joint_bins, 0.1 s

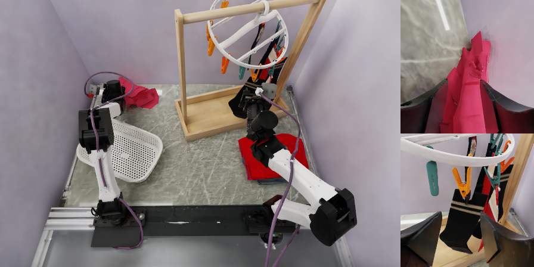R joints 30 64 48 30 36 -9, 369 -209 368, 98 -11 19, -12 -99 2, 52. L joints 7 133 89 15 -24 -69, 617 416 74, 75 50 -43, 60 -25 76, 45. Camera -176 5 957, 52 -2 -85, 0 -100 2

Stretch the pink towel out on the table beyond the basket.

128 128 128 128 128 128 156 129 126 131 124 134 152 136
